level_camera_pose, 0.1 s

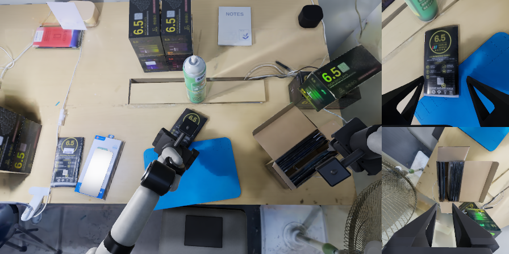R 326 531 91, 1 100 -1, -58 1 81, 32. L -61 715 161, 17 86 48, 82 15 -55, 89. Camera 750, -3 96 29, 100 4 0
R581633273501600499442501581032 L485679290517586548582515445089

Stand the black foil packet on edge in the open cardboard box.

L485679290517586548582514445090
